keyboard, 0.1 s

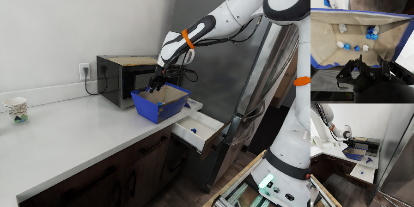R 38 323 870, -18 97 15, -65 0 -76, 62. Camera 496, 5 43 90, 99 -13 0

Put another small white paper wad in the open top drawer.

> a4 f20 w3 x1
